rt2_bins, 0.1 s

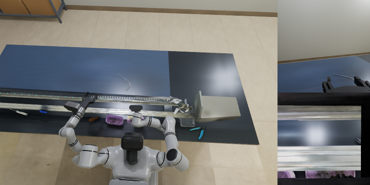R 326 -11 28, 28 0 -96, -1 -100 0, 5. L 427 337 269, 93 -23 -27, -24 -97 2, 66. Camera -95 -34 1325, 47 2 -88, 5 -100 0

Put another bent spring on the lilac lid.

0 128 128 128 128 128 128 247 128 128 128 128 128 128 0
